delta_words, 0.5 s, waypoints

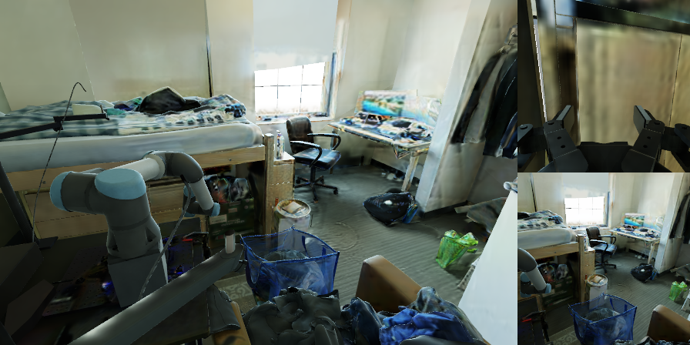R -485 745 1486, -32 38 87, 13 93 -36, 68. Camera 1434, 0 39 92, 100 0 0

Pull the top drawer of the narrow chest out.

R left 11 down 5 away 26
